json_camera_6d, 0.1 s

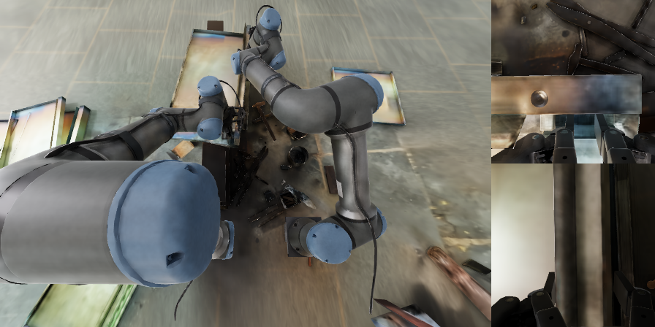R -9 -537 890, -35 2 94, 92 20 34, 56. L -75 -141 792, 14 34 93, -9 94 -33, 21. Camera 948, 1 -33 -94
{"right": {"position": [-0.009, -0.537, 0.890], "rotation": [0.179, -0.980, 0.092, 0.920, 0.200, 0.338], "gripper": 0.056}, "left": {"position": [-0.075, -0.141, 0.792], "rotation": [0.986, 0.041, -0.162, -0.093, 0.939, -0.332], "gripper": 0.021}}

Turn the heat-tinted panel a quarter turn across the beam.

{"right": {"position": [-0.009, -0.530, 0.893], "rotation": [0.202, -0.973, 0.109, 0.920, 0.226, 0.321], "gripper": 0.056}, "left": {"position": [-0.089, -0.139, 0.792], "rotation": [0.983, 0.066, -0.170, -0.121, 0.934, -0.336], "gripper": 0.021}}
